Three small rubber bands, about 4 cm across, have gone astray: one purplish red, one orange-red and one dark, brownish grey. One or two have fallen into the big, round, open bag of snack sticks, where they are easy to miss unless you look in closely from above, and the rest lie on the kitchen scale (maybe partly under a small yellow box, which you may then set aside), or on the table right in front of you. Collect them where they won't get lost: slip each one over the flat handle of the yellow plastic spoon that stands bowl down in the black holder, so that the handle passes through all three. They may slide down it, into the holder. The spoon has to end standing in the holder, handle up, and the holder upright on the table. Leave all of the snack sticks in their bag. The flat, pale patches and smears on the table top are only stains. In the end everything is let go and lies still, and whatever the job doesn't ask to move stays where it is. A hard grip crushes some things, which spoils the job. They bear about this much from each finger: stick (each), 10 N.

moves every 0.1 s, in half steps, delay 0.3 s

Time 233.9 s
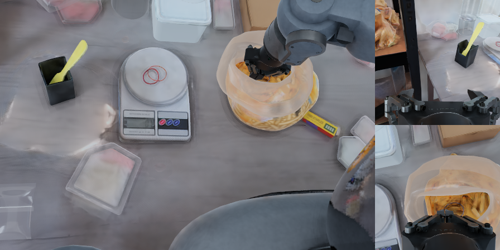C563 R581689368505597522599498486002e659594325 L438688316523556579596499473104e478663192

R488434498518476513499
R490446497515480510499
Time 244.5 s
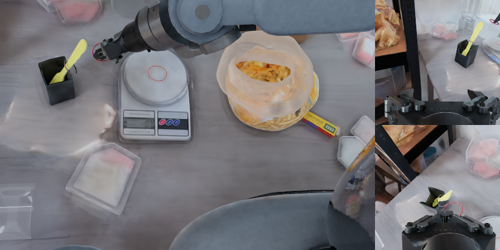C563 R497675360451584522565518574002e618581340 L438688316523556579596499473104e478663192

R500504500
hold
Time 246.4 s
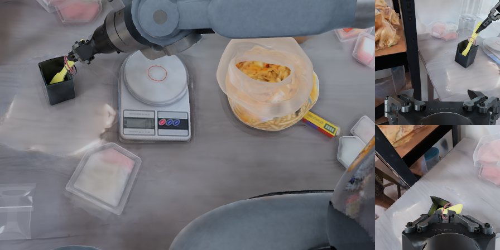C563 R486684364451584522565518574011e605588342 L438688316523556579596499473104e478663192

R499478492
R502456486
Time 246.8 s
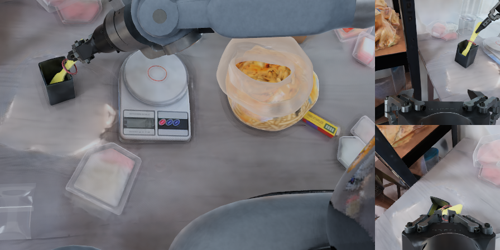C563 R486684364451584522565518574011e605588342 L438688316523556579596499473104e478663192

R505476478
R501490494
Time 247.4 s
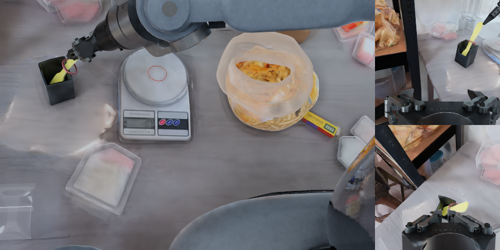C563 R486675359451584522565518574011e608582341 L438688316523556579596499473104e478663192

R775646543495520447500e596500491
R736616515492516456500e580500489
R606550495494506483500e537498493
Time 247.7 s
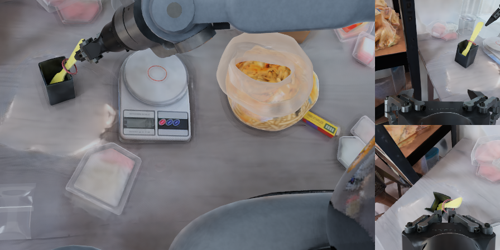C563 R496680362457587524568514572011e612582341 L438688316523556579596499473104e478663192

R519508495
hold
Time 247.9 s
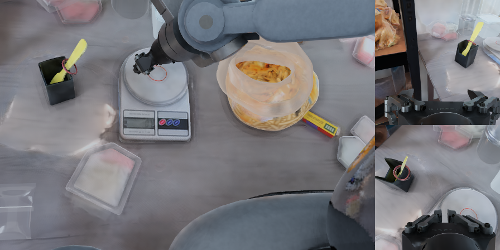C563 R524694366476594524575502566011e620582340 L438688316523556579596499473104e478663192

hold
hold
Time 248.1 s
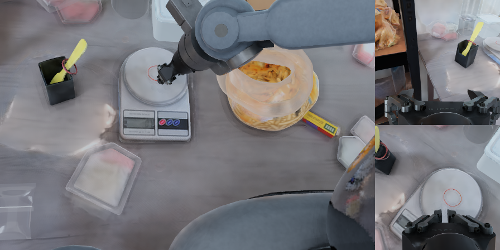C563 R532698365480595523576500565011e624582339 L438688316523556579596499473104e478663192

R485508518
R471516534
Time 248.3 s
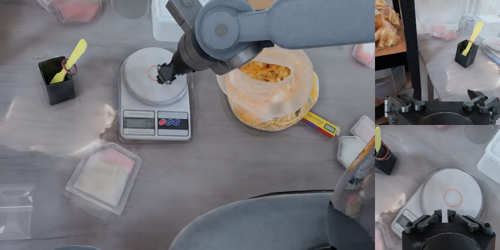C563 R532698365480595523576500566011e624582339 L438688316523556579596499473104e478663192

R473526535
R480530527
R490530513e473510504
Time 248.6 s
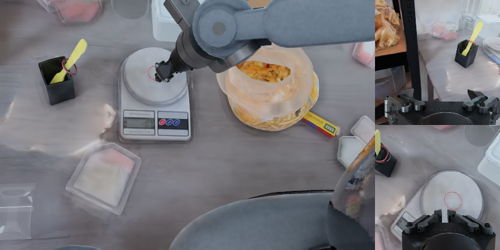C563 R530698367480595523575500566011e622583340 L438688316523556579596499473104e478663192

R497528504e479504503
R502518502
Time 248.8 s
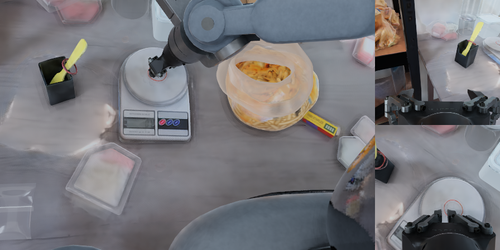C563 R527701371480595523575500566011e619585341 L438688316523556579596499473104e478663192

R500510502
R500508500500500498495
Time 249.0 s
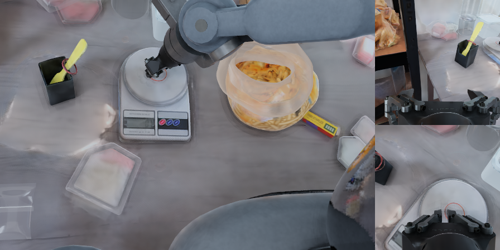C563 R526704372480595523575500566011e617586341 L438688316523556579596499473104e478663192

R500508498500500500495
R500506500
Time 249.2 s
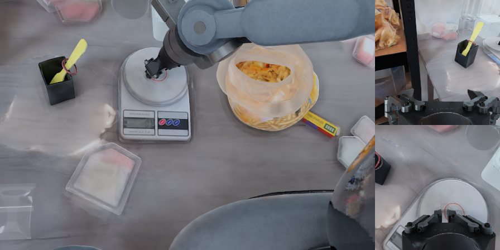C563 R526705372480595523575500566011e616586341 L438688316523556579596499473104e478663192

R502506498
R502504498
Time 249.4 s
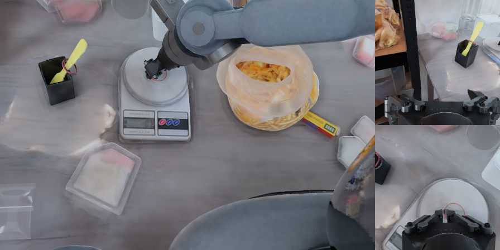C563 R526705372480595524575499566006e616586341 L438688316523556579596499473104e478663192

R502504498
R502504498
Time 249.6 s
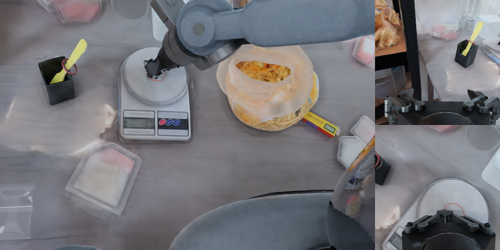C563 R526705372480595524575500566002e616586341 L438688316523556579596499473104e478663192

R502504498498500498496
R502502498
R500482498
R498462498
R490452499
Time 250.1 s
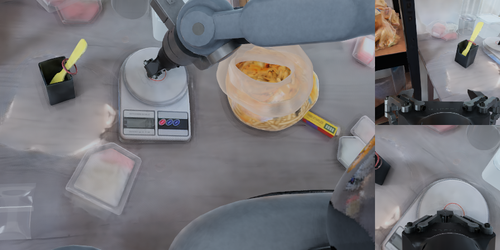C563 R526705372480595523575500566002e615586341 L438688316523556579596499473104e478663192

R486452500
R490472499
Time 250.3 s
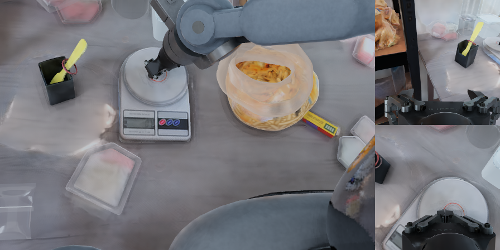C563 R527704371481596523576500565002e615585341 L438688316523556579596499473104e478663192

R494486501
R498496500
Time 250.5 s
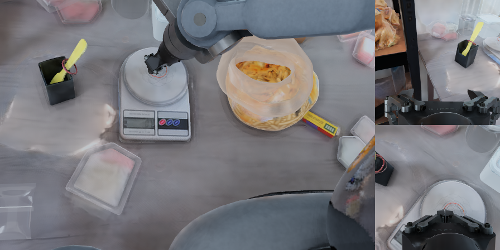C563 R526700371481596523576500565002e616583341 L438688316523556579596499473104e478663192

R498496500
R498496500
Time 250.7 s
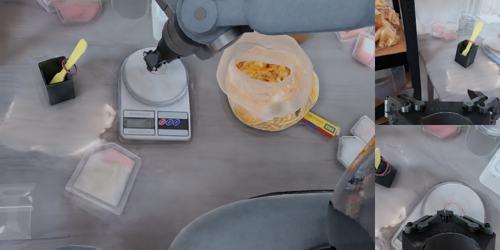C563 R525698371481595523576500565002e616581340 L438688316523556579596499473104e478663192

hold
hold
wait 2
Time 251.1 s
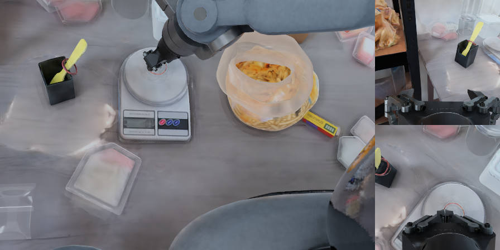C563 R525697371481595523576499565002e616581340 L438688316523556579596499473104e478663192

R455476488505502511500e500508502
R368414461509508534500e493528505
R318362430509514552500e489542507
R358376431506512543500e491536507
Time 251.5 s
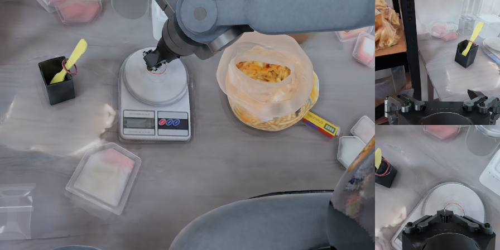C563 R524696371480595524576500565002e616582340 L438688316523556579596499473104e478663192

R443446462499504518500e495520503
R490494488
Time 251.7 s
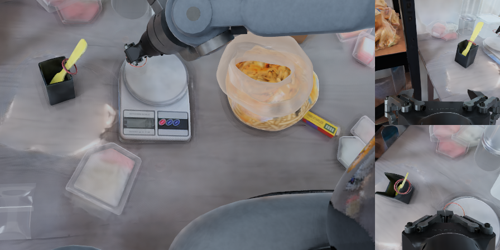C563 R508685368468590530578508561002e615584341 L438688316523556579596499473104e478663192

R502504500
R502504502
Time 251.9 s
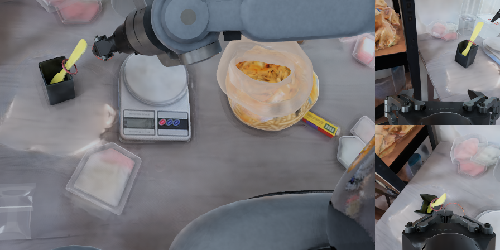C563 R496674362457584532579517559002e614587341 L438688316523556579596499473104e478663192

R502504502
hold
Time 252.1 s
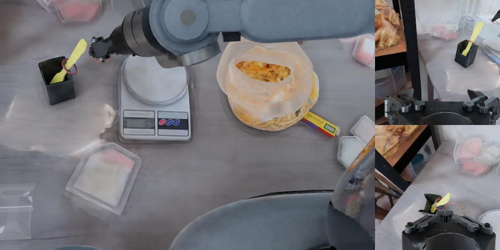C563 R496674361457584532579518559002e614588342 L438688316523556579596499473104e478663192

hold
hold
hold
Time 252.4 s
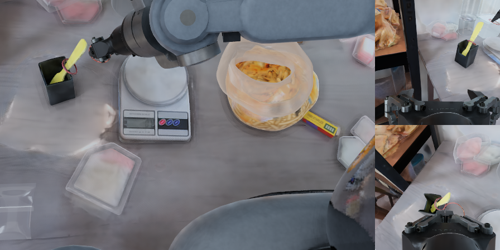C563 R496674361457585532579518559002e614588342 L438688316523556579596499473104e478663192

hold
R483492520
R468486538
R463498535
R464514523e471534504
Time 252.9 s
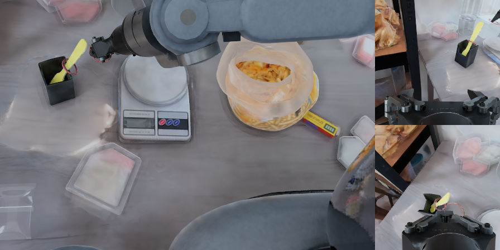C563 R495674361457585532579518559002e613588342 L438688316523556579596499473104e478663192

R473532502e475546505
R479542491
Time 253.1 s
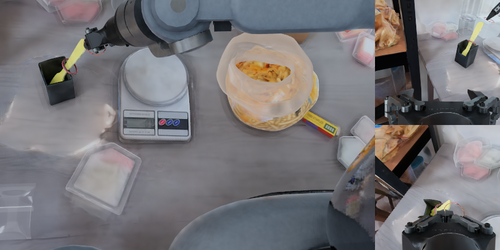C563 R492673365457585532579518559002e611589342 L438688316523556579596499473104e478663192

R481540491
R481542491
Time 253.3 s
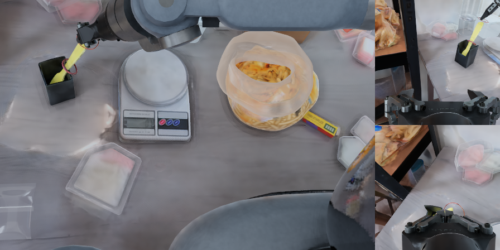C563 R489675367457584532579518559002e608592342 L438688316523556579596499473104e478663192

R489524494500500500514
R497508495500500500510e498516500
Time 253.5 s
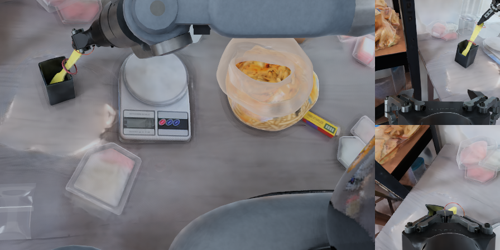C563 R487678366457584532579518559002e606595342 L438688316523556579596499473104e478663192

R498498500500500500507e502512500
hold
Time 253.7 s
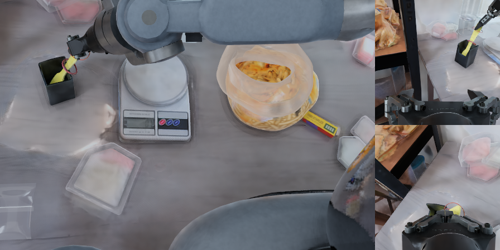C563 R485683365457585532579518559003e604597342 L438688316523556579596499473104e478663192

hold
hold
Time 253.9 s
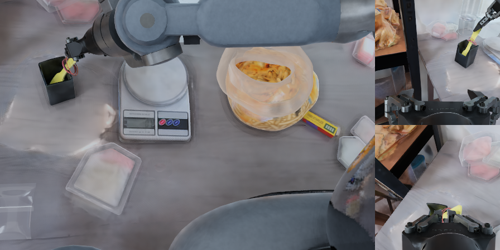C563 R485683365457584532579518559011e603599342 L438688316523556579596499473104e478663192

R501474494500500500507
R500448488500500500507
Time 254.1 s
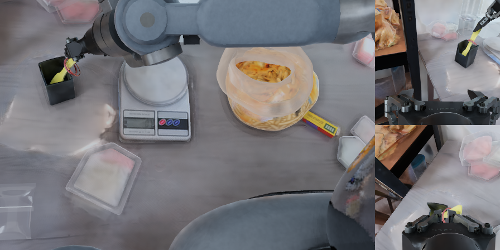C563 R485683365457585532579518559011e604599342 L438688316523556579596499473104e478663192

R499424476502500502525
R503418466502498500522
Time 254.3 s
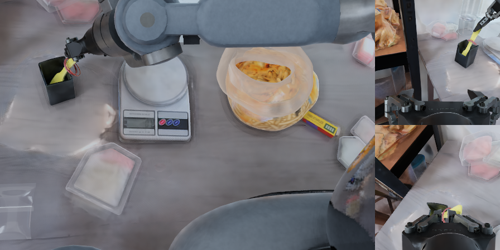C563 R485683365457585532579518558012e604598342 L438688316523556579596499473104e478663192

R503430466502498500527
R502440474502498502516e510496499
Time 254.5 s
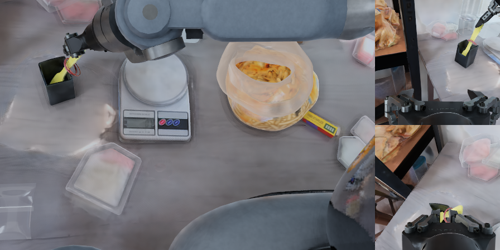C563 R485677364458585532579518558020e604596342 L438688316523556579596499473104e478663192

R502468484500498500509e508512501
R499490492
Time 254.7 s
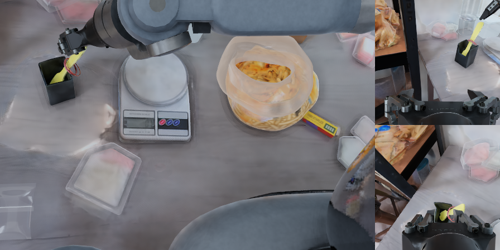C563 R486671361458585532579518558035e605593342 L438688316523556579596499473104e478663192

R501502496
hold
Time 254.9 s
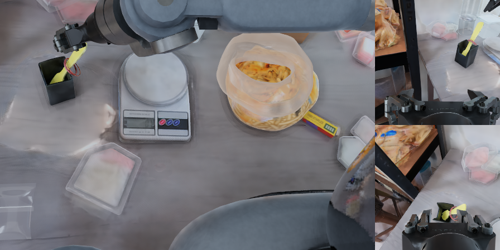C563 R486665359457584533579517558048e606591342 L438688316523556579596499473104e478663192

hold
hold
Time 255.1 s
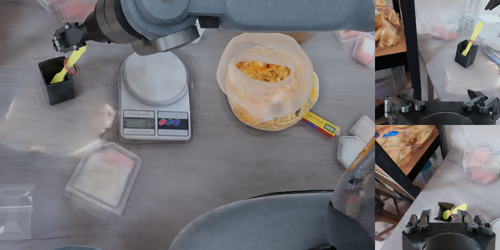C563 R486663358457584532579518559050e606592342 L438688316523556579596499473104e478663192

hold
hold
